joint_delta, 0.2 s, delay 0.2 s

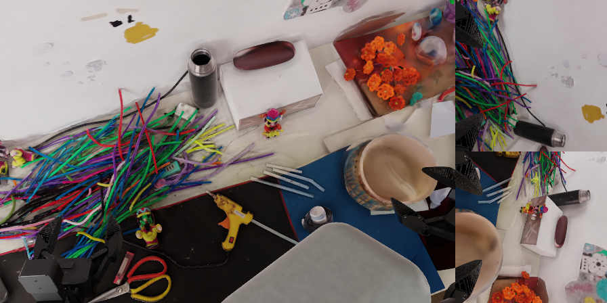R joints 78 -10 -46 -146 -31 12 37, 198 -351 193, 76 30 -57, 35 -94 -3, 92. L joints 43 18 31 -158 28 54 -16, 351 277 224, 83 -25 -50, -29 -96 -2, 92. Camera 179 46 1004, 24 -9 -97, -34 -94 0

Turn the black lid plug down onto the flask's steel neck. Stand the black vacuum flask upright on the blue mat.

R554476538501497445456500 L470516438493504521564500
